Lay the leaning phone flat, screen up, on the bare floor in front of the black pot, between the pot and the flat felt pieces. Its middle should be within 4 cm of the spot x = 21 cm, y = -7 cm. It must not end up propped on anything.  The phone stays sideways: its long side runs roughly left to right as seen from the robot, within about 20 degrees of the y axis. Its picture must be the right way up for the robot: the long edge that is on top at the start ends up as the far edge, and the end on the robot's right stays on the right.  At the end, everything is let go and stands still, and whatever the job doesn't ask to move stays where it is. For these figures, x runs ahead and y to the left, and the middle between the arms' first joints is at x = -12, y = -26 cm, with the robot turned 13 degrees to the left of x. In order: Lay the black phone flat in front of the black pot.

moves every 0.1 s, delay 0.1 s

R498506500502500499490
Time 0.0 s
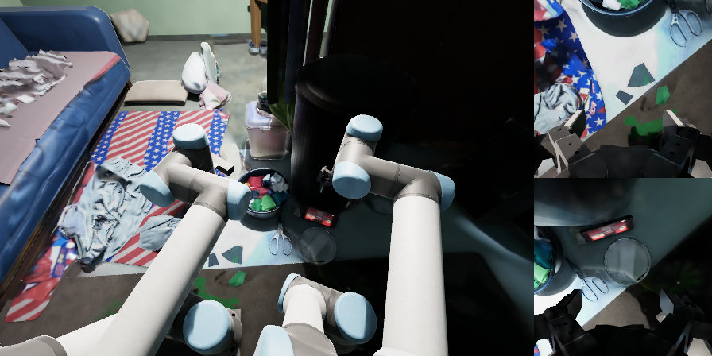C551 R554660352499600501578501438085 L453664345500600497580499439085

R497513501503500497490
R492529502507499494481
R489541502509499491490
R485556502513498488481
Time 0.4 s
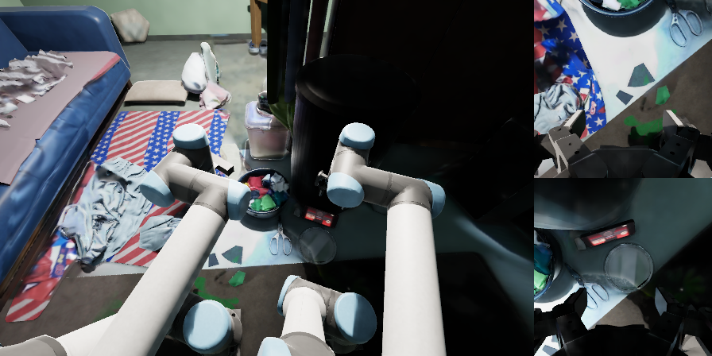C551 R551669354505599509579501438066 L453664345500600497580499439085

R483562503514498487490
R483565505515498487491
R483563507514499488500
R485561510511499489500
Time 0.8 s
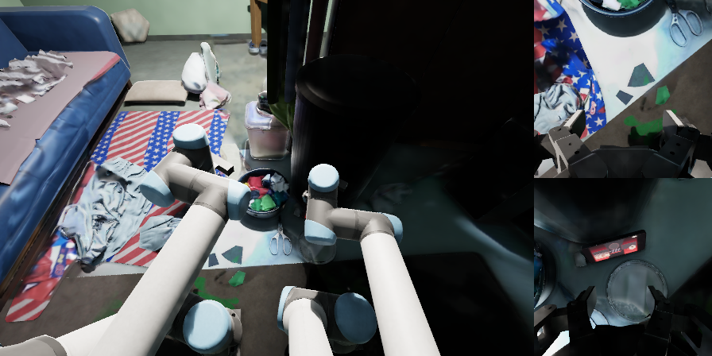C551 R546691356521594528580500440055 L453664345500600497580499439085

R486559513509499491500
R488557517507499493500
R488556519506499494500
R490550518504499495500
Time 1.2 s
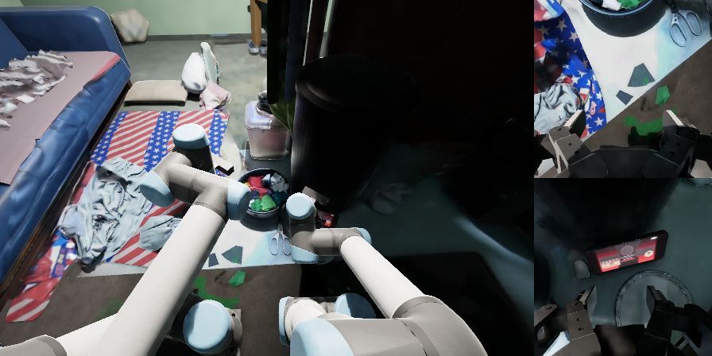C551 R541711363530587539580499441055 L453664345500600497580499439085

R491544515504499495500
R494532509503500496500
R496523505502500497500
R498511500
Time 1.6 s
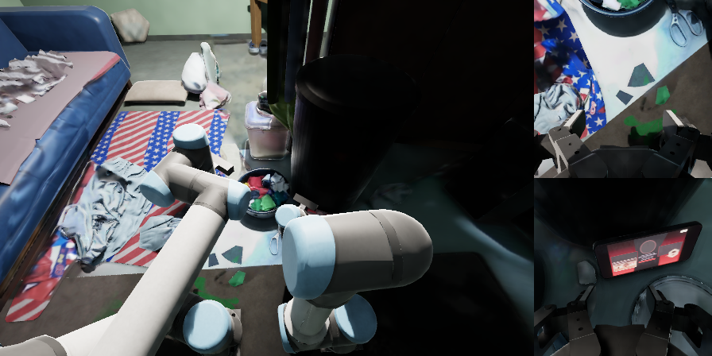C551 R538723368534583543581497441055 L453664345500600497580499439085

R499505499
R500502498
R500502498
R500501498
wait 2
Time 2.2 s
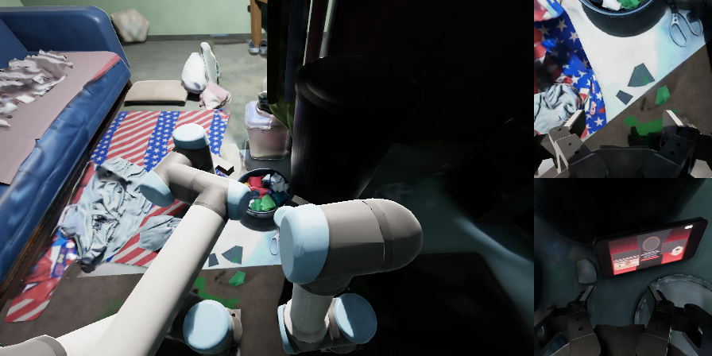C551 R538724368535583543581497441055 L453664345500600497580499439085

hold
hold
R502506504501500500500
R504512509503500499500
R506521515506500497500
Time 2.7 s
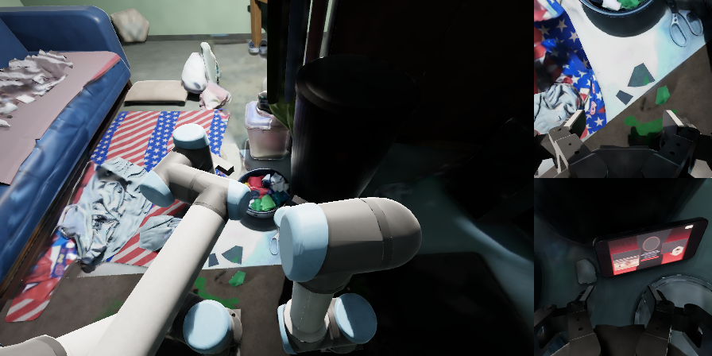C551 R539726369535583544581498441055 L453664345500600497580499439085

R508525518508501496500
R509521516507501497500
R508513513505500498500
R510504508
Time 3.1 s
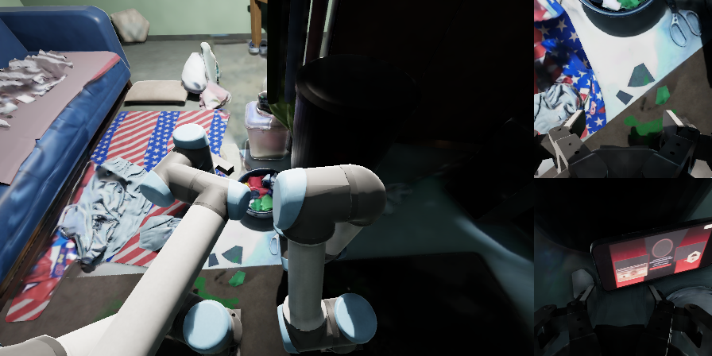C551 R542733375538577551580500440055 L453664345500600497580499439085

R512501504
R517499499
R521500495
R525500492
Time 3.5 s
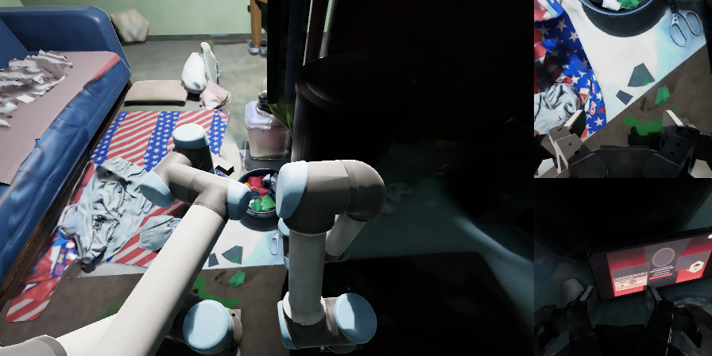C551 R547733375538576552581500441056 L453664345500600497580499439085

R526501490500498500500
R521501491
R516501493499497501500
R506495492497499502500
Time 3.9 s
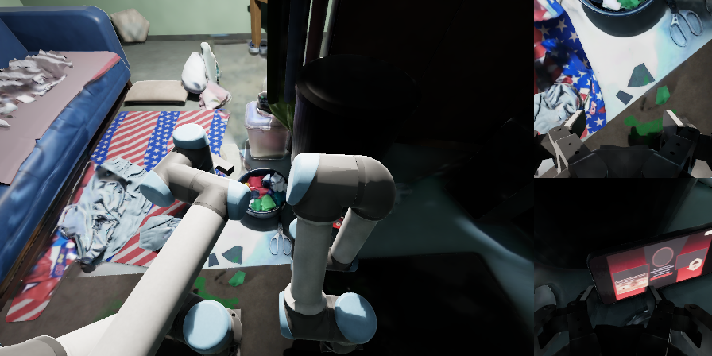C551 R554733372537577553582500443055 L453664345500600497580499439085

R500490490494499502500
R494479482491500503500
R493472476488500505500
R493471477490500505500
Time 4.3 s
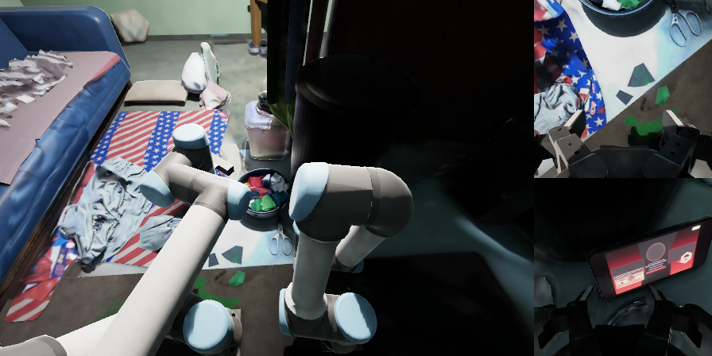C551 R553728366533584544583497444055 L453664345500600497580499439085

R495476483493500504500
R498488492497500501500
R500494498
R500499502
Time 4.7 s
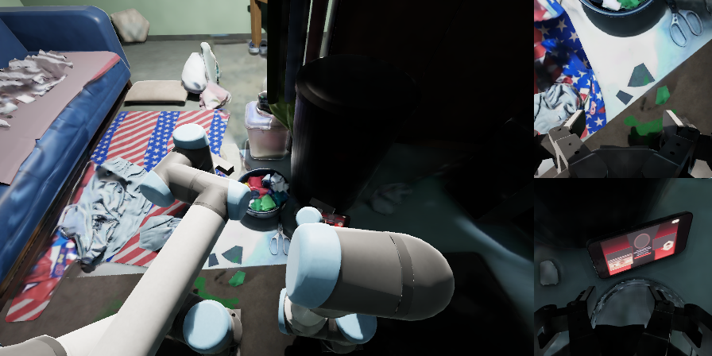C551 R552722361531587538583495444055 L453664345500600497580499439085

R500498502
R500499502
hold
hold
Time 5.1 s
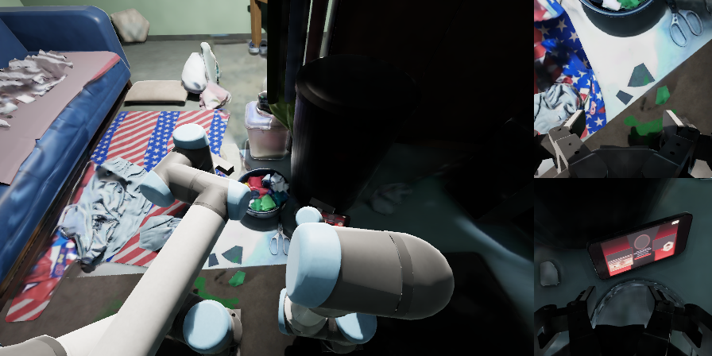C551 R552722361531587538583496444055 L453664345500600497580499439085

hold
hold
R503499500500497502495
R507498499501494504495
R515496499502486508491
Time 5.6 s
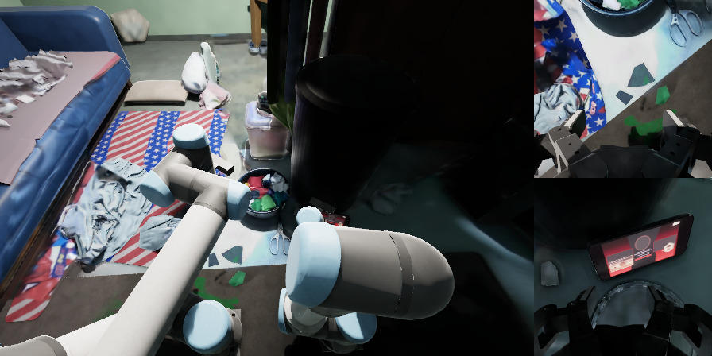C551 R553721362528588540585498447051 L453664345500600497580499439085

R521495498504480510495
R529493497505473514491
R532492496506470515495
R535491497507468517491
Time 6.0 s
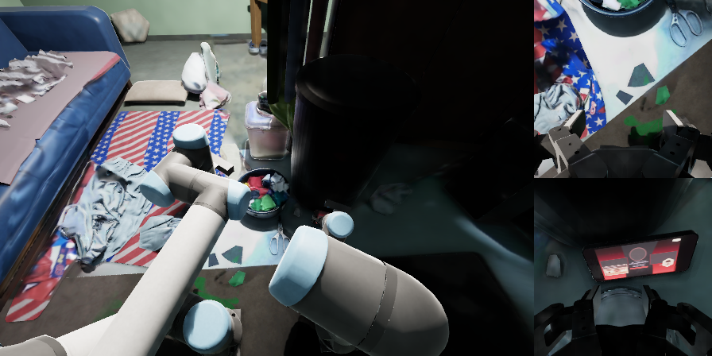C551 R562719361499588548596515475042 L453664345500600497580499439085

R535493497507468517495
R537495499509468517491
R538497501510469518495
R538501503512470519491
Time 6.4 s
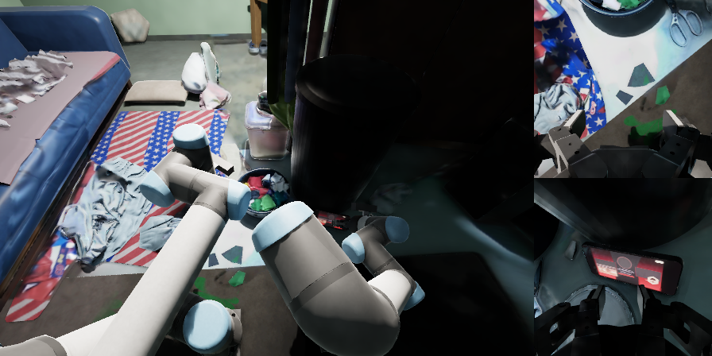C551 R575717360461578549592536517032 L453664345500600497580499439085

R537503504512471519500
R537505505513471519494
R537505506513472519500
R533507508512471519500
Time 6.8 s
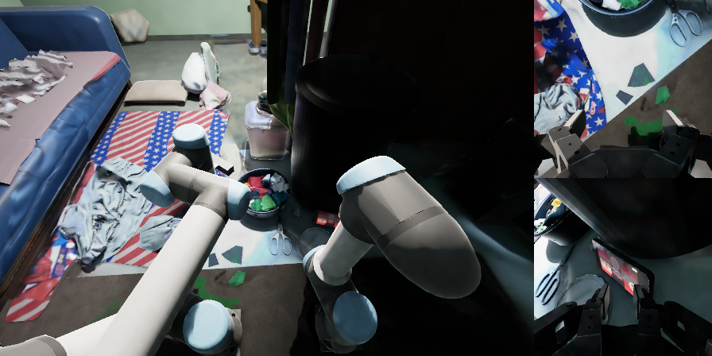C551 R589718362427557538567550554026 L453664345500600497580499439085

R529509510511470519500
R521510512509472517500
R516510512508475515500
R509508509506483510500
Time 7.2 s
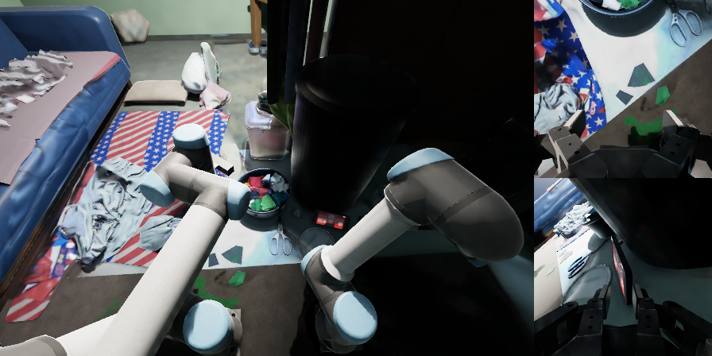C551 R598721366407535515532553578026 L453664345500600497580499439085

R505507506504488507500
R501504502502494503500
R500502501501497501500
hold
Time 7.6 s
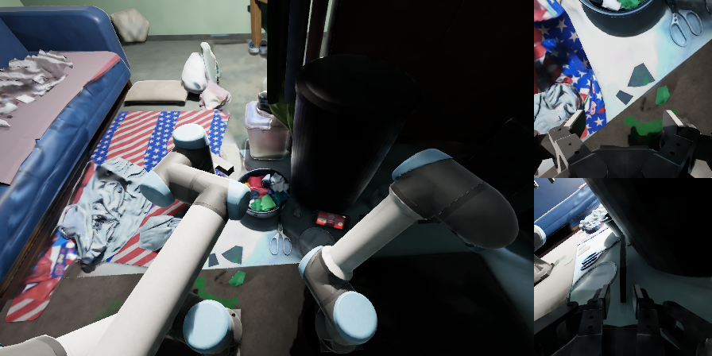C551 R600723368405529506521551583026 L453664345500600497580499439085

hold
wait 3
R493503499
R487506499
R475510500
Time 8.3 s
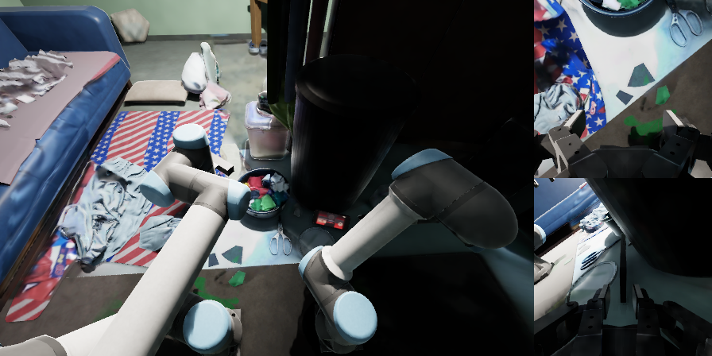C551 R598724368405529506521551583026 L453664345500600497580499439085

R468512502
R467509504500501500495
R472504505500501500495
R482500504500500500494
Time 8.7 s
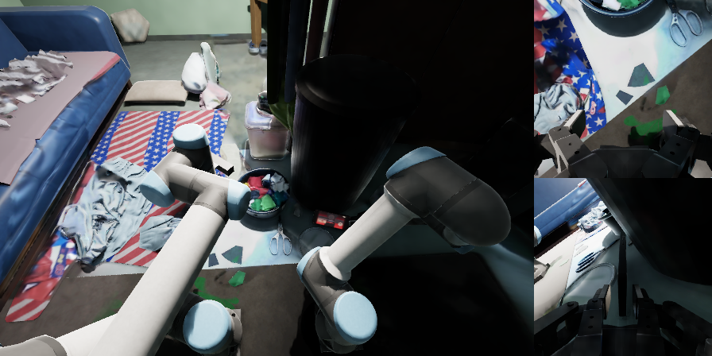C551 R587727369404529506521551583021 L453664345500600497580499439085

R489500502
R496499501500500499479
R497499501500500499480
R499499501500500500481
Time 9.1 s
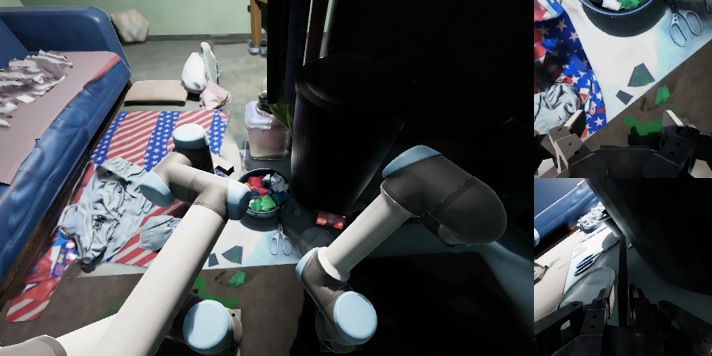C551 R584727369405530506521551583010 L453664345500600497580499439085

R499499501500500500490
R500499500500500500490
R500500500500501500490
hold
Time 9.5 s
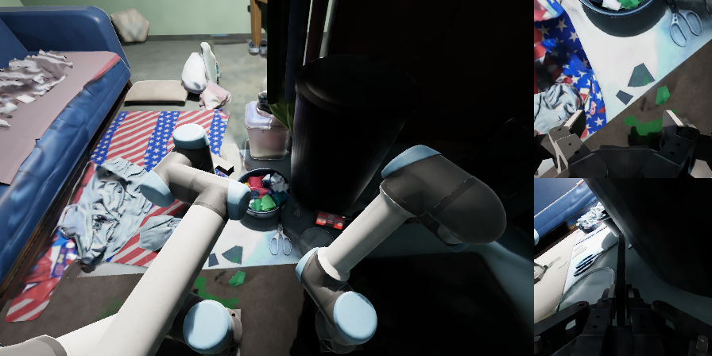C551 R584727369405530506521551583010 L453664345500600497580499439085

R500496498 L500501500
R500491496 L501501500499498500500
R497481490497501499490 L504505500498492498500
R495474486496502499490 L507508501496487497500
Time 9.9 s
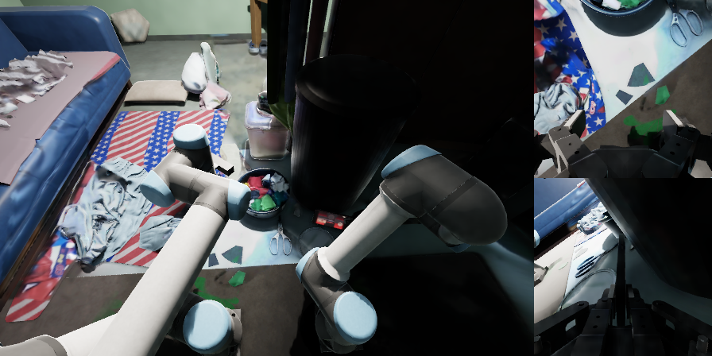C551 R584724368405529506521552583010 L454664345500600496581498442085

R485466478491505498490 L512515501494479495500
R476463474488506497490 L514518502492474495500
R462462468481509495490 L517522502490470494500
R455463466479511495490 L517522502490469493500
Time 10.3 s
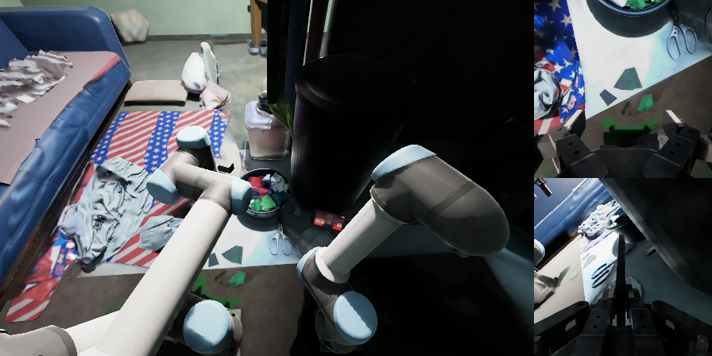C551 R575711359406534508529562573010 L458670346509599488595488470085

R446469468477512495490 L518523502490468493500
R442473472477512495490 L517522502490468493500
R436482480478511495490 L517523503490468493500
R432487485479511495490 L517523503490468493500
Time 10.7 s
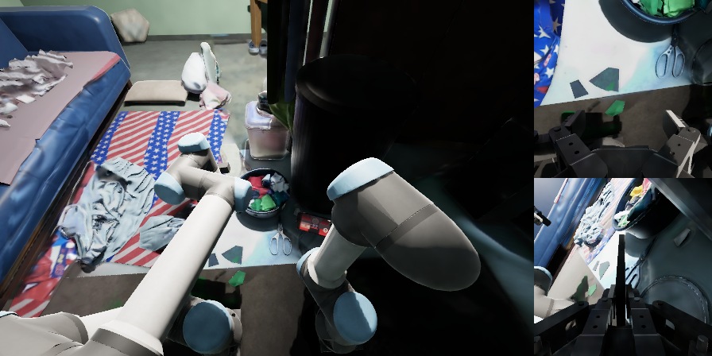C551 R554701349410543511543578546010 L465679346524595482597478511085

R428493490480510495490 L518523503490468493500
R426495492481509495490 L517522502490468493500
R425497494481509495490 L517522502490468493500
R425497494481509496490 L517522503490468493500
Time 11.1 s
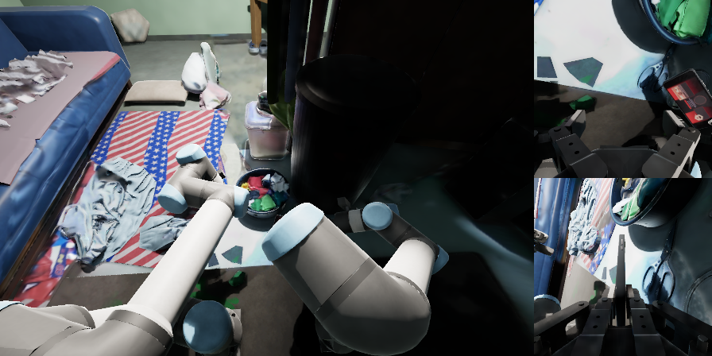C551 R528699346415551509552583520010 L471687347540590483582474552085

R433497494483509496490 L518523503489469493500
R440497494485508497490 L517523503490468493500
R458498496490505497490 L515520503491471494500
R470499497493504499490 L513518503492474495500
